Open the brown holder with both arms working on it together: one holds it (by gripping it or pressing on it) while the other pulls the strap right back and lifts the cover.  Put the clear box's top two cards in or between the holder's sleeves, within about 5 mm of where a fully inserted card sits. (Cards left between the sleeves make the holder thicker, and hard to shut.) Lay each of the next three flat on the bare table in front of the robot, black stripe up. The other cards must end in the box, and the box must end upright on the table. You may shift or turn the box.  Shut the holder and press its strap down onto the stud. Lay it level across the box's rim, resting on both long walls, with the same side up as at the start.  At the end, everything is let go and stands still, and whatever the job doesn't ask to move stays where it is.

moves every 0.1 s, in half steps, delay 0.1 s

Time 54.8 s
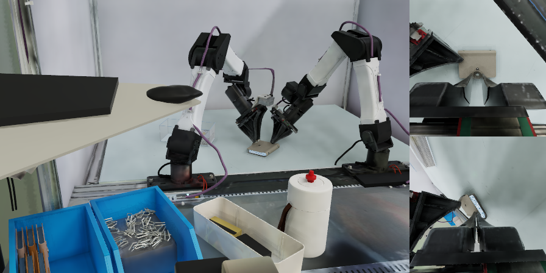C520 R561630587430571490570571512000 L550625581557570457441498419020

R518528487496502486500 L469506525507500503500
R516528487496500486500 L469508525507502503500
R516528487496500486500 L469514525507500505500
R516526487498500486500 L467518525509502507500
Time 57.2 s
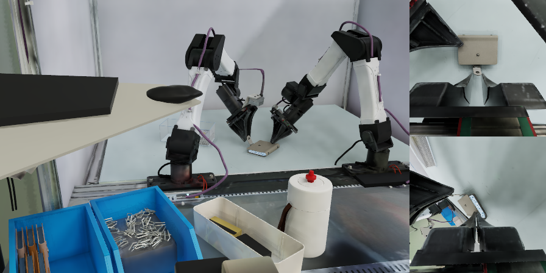C520 R561629587430571490570571512000 L542627587557572459442500419020

R518528487496502486500 L513500490
R518528487498502486500 L513496490495500495500
R518528487498502486500 L514494488495500495500
R518528487496502486500 L516494487495500493500
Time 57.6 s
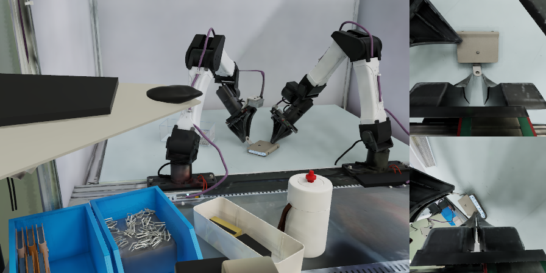C520 R561629587430571490570571512000 L542628587555573460442500419020

R518528487496502486500 L516492487495500493500
R518528487496502486500 L516492487495500493500
R518528487496502486500 L514492488495500493515
R518528487496502486500 L514492488495500493515
R518528487496502486500 L512492488495500495512
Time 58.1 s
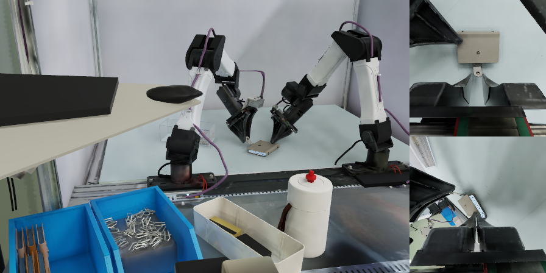C520 R561629587430571490570571512000 L543628588556573460441501419028

R518528487496502486500 L498488486494498499500
R518528487498500486500 L492488489494496499500
R518528487496502486500 L492490489494496499500
R518528487496502486500 L491490491
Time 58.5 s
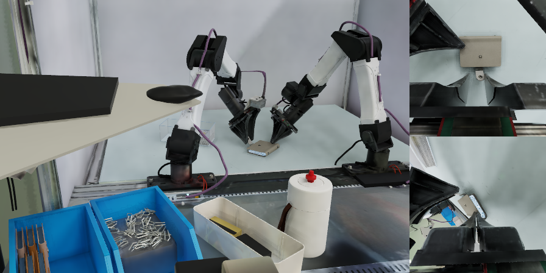C520 R561629587430571490570571512000 L545628587558571459441502419034

R518528487496502486500 L489492494
R518528487498502486500 L489492496
R518528487498502486500 L489492496
R518528487498502486500 L489492496
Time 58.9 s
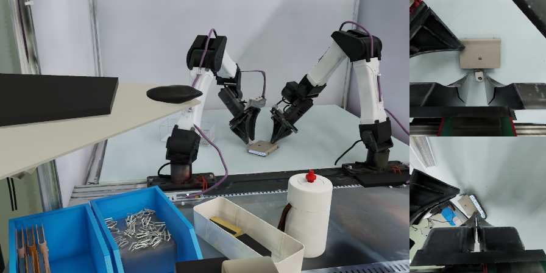C520 R561629587430571490570571512000 L545628586559570459441502419034

R518528487496502486500 L491492495
R518528487496502486500 L492494499
R518528487498502486500 L494496501
R518528487498502486500 L494502503
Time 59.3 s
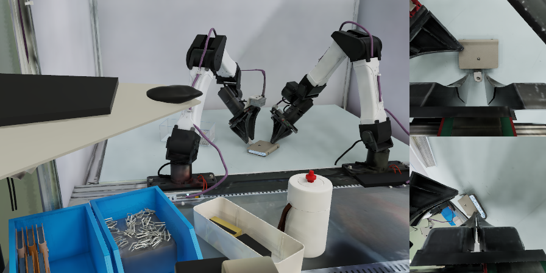C520 R561629587430571490570571512000 L545627585559569458441501419034

R518528487498502486500 L494504503
R518528487496502486500 L494504503
R518528487496502486500 L496504503
R518528487498502486500 L498504502
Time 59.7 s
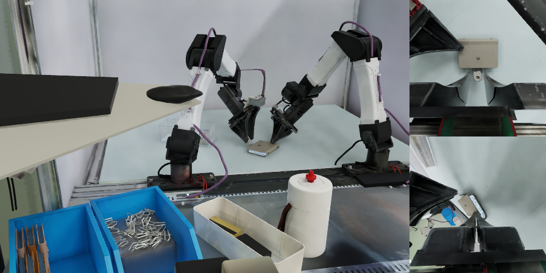C520 R561629587430571490570571512000 L544627586558570458441501419034

R518528487498500486500
R518528487496502486500
R513510490497502492500 L501492504491490505500
R509492493495500497500 L501482508481480511500
